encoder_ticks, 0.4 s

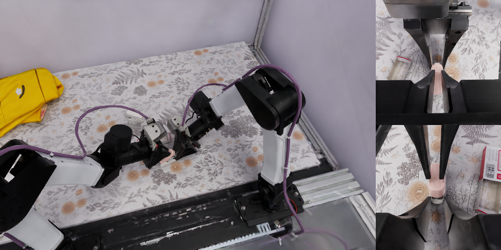R joints 22 108 49 -21 -63 -77, 235 -64 21, -25 86 -44, 96 27 -1, 25. L joints -48 95 31 40 25 8, 225 -32 71, 26 -89 -37, -96 -28 1, 12. Camera -194 5 795, 56 -15 -81, -25 -97 0
2295,3275,2610,1811,1327,1177,25,1506,3129,2402,2505,2337,2135,12

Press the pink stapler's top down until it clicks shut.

2295,3275,2610,1811,1327,1177,18,1502,3157,2410,2527,2331,2132,11
